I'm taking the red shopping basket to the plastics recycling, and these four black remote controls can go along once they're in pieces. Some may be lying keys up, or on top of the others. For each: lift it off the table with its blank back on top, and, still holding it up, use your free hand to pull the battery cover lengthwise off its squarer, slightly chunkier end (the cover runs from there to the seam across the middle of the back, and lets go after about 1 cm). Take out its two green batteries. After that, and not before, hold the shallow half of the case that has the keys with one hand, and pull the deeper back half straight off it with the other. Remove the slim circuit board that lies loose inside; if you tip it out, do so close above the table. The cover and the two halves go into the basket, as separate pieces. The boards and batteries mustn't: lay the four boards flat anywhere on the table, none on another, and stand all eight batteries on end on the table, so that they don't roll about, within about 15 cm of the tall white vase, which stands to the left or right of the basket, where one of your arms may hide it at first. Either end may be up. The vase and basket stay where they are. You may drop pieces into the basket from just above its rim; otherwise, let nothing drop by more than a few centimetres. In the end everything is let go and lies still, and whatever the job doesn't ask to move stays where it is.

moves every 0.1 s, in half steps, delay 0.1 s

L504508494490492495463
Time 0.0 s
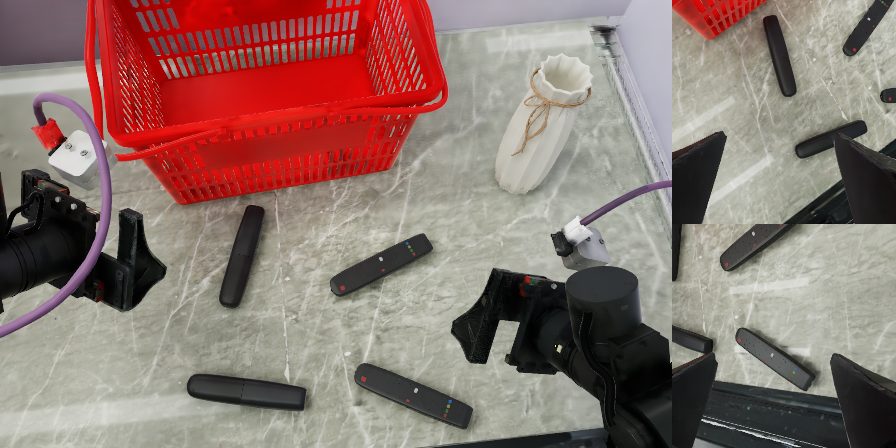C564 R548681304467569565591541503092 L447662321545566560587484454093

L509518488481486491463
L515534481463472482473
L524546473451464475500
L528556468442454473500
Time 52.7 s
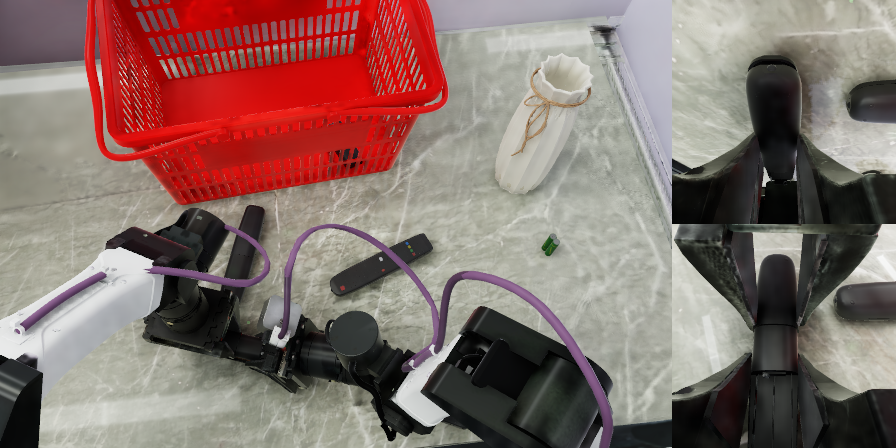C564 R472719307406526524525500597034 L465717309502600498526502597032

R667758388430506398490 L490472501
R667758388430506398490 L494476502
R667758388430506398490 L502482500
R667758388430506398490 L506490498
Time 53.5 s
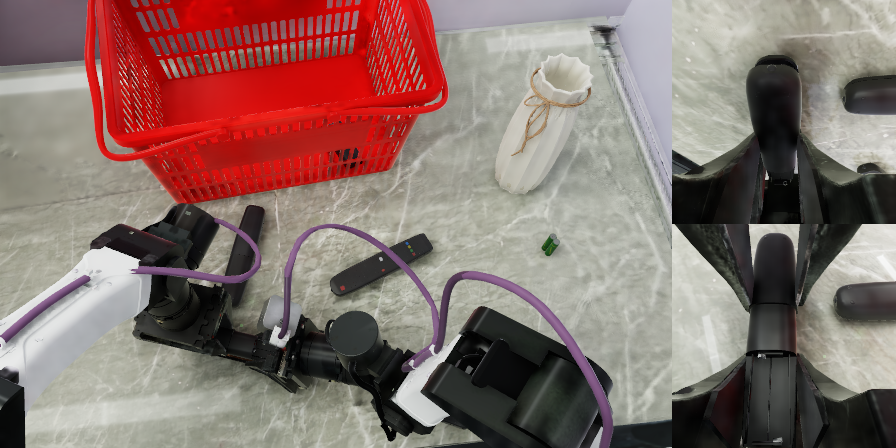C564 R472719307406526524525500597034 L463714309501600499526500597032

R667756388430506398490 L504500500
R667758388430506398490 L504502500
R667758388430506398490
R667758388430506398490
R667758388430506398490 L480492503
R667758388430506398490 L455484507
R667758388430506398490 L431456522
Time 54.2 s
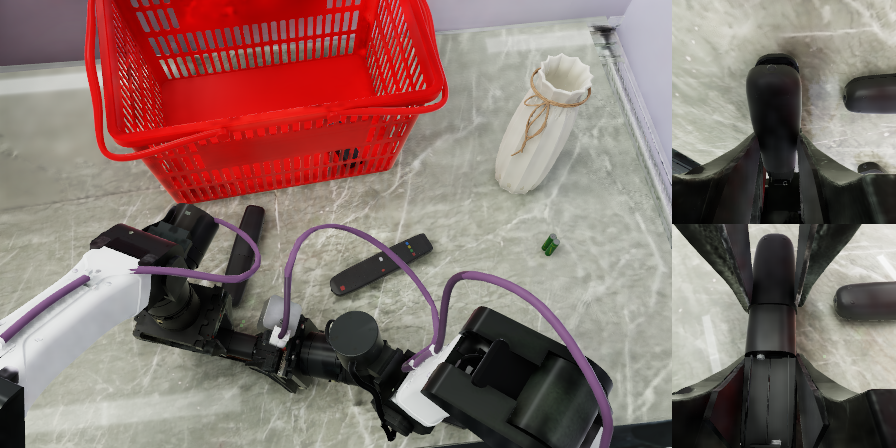C564 R472719307406526524525500597034 L462714310502600499526500597032

R667758388430506398490 L418430537
R627710415445504419490 L449402553
R586662443459504440490 L480390567
R556608465472502460490 L498384560510506501490
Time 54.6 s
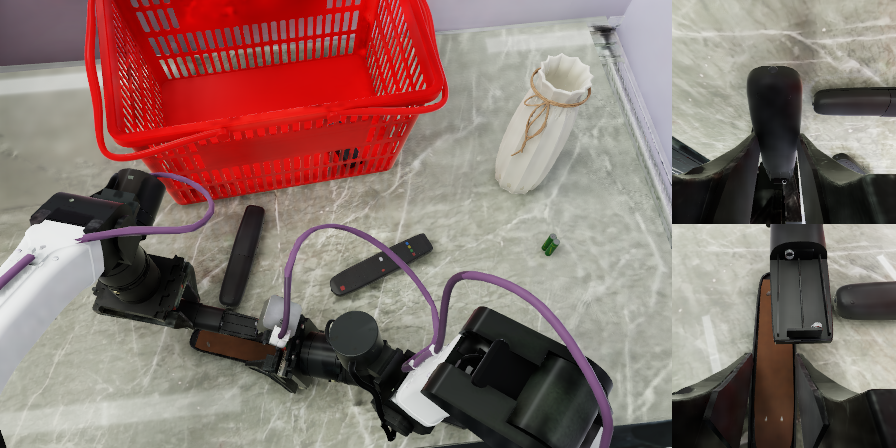C564 R472719307406526524525500597034 L453702319504600503523496597032

R525560485485502479490 L500398542510504499490
R514528493493500490490 L487404523524498493490
R502492502502500500490 L478394529543496489490
R502494502 L477382549559494485490
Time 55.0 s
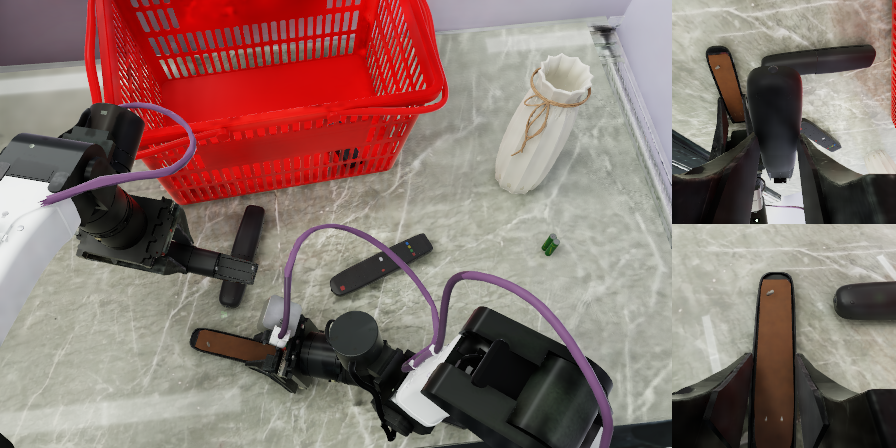C564 R472719307406526524525500597034 L453684328506599515524484596032

R502496500 L480370573571494484490
L491396582563498488490
L501422588553500489490
R504500500 L505436586545500491490
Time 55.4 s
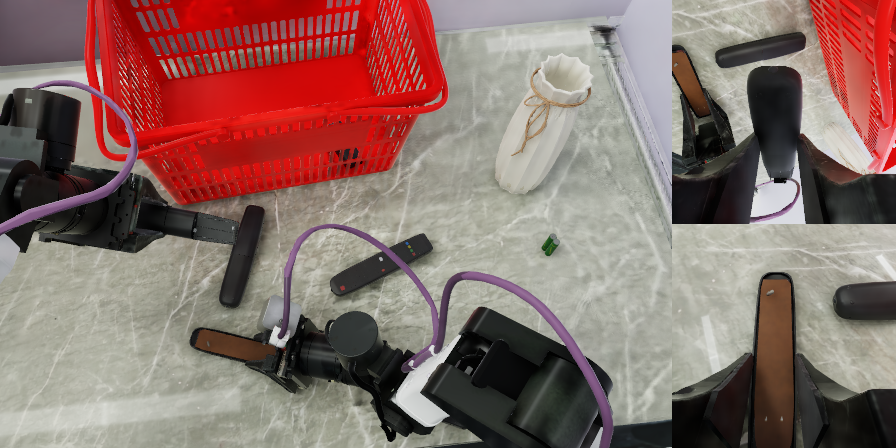C564 R472719307407526524525500597034 L450667334512590542519457588032

R504498500 L503436584543500492490
R504500498 L503434586543498492490
L503436590542498494490
L503440592540498494490
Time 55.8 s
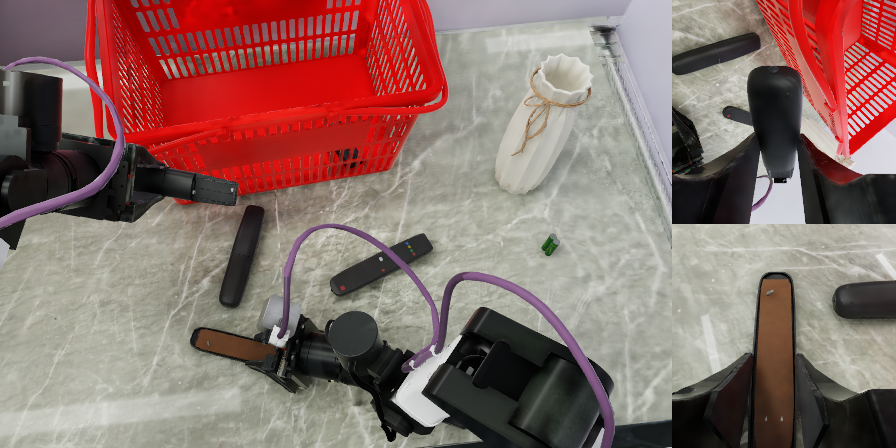C564 R472719307407526525526500597034 L451659343515582556517443580032

L503444592538498494490
L505434615545498493490
L506424637551496491490
L513440655547498493490
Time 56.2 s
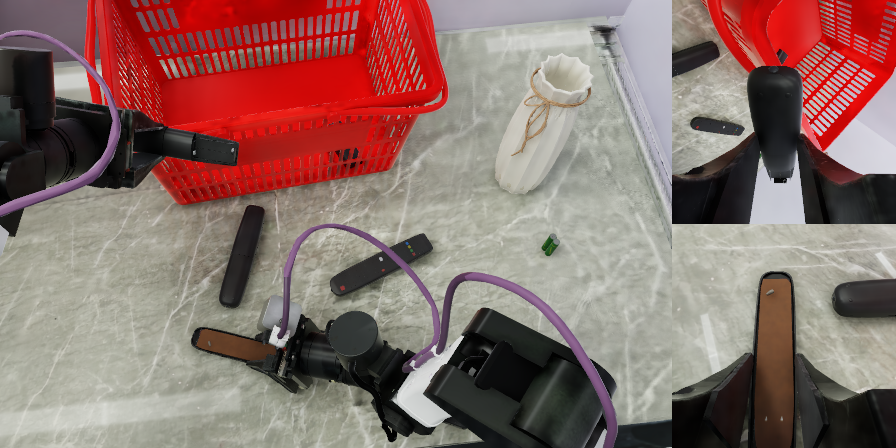C564 R472719307407527525526500597034 L451652353516573567515431571032

L517462661541496492490
L517488647528498494490
L519502627520498495490
L516498601516498495490
